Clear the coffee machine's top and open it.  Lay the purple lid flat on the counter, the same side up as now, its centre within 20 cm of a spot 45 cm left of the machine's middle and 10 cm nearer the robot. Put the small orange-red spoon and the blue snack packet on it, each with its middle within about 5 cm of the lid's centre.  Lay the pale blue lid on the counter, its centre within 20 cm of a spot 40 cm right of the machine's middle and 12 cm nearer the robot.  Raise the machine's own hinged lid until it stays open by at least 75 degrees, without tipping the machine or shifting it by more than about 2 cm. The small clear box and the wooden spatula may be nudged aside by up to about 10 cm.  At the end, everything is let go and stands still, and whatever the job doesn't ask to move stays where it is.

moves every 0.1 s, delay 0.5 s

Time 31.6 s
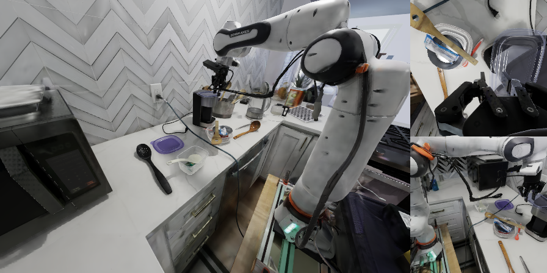C532 R521554465489598514443482580037e588496351

R498504504
R498504503
R499502501
hold
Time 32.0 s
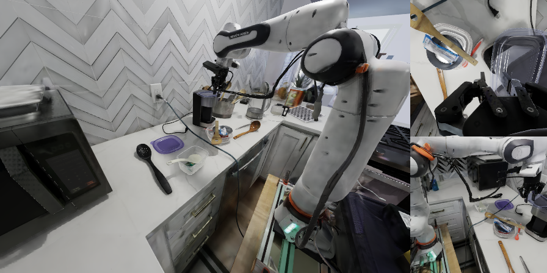C532 R521555465489598515443482580037e588496351

hold
R502498499
R502499499
R503499499
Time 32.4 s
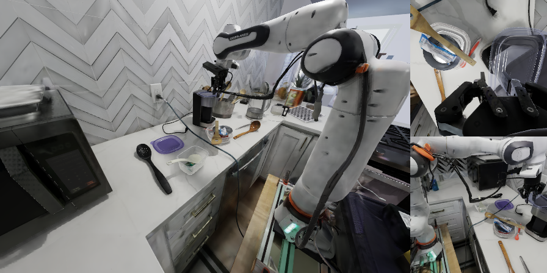C532 R520556466488598516443480580037e588496351

R502499500
R502500500
hold
hold
hold
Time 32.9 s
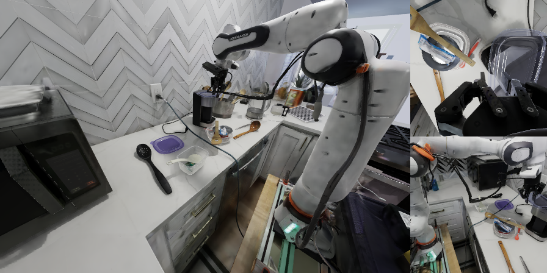C532 R520556466487598517443479580037e588496351

hold
hold
hold
R500500500500500500463
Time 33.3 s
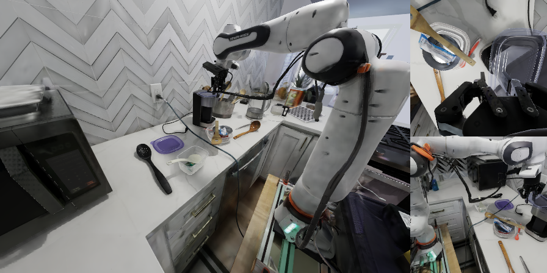C532 R520556466488598517443479580037e588496350

R500500500500500500463
R500500500500500500465
R500500500500500500475
R500500500500500500484
R500500500500500500485
R500500500500500500485
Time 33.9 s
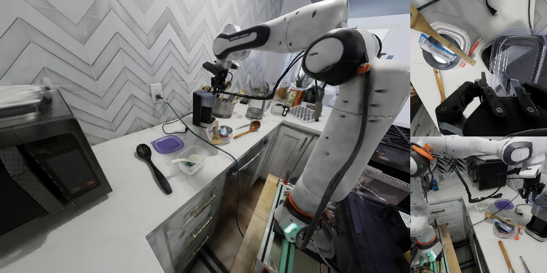C532 R520556466488598517443479580030e588496350

hold
hold
hold
hold
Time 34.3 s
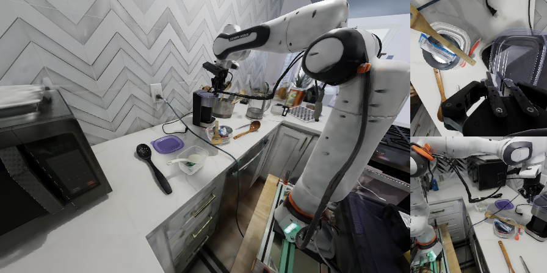C532 R520556466488598517443479580015e588496350

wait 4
R500494500
R501489500
R514480499
R527473499
R551475499499498500490
R571480498498495499490
R586489498498493499490
R592497496497492500490
R589511500497491500490
R582521503497491501490
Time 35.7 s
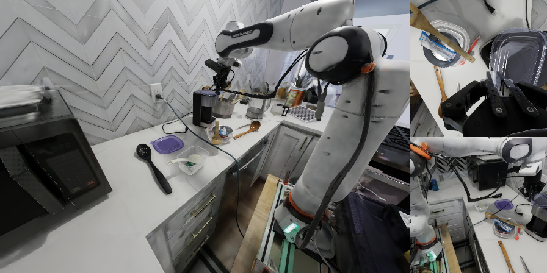C532 R524552466488597519444478580015e590495348

R566537512497491502490
R552549521498492503490
R536560530499493503490
R526566537500493502490
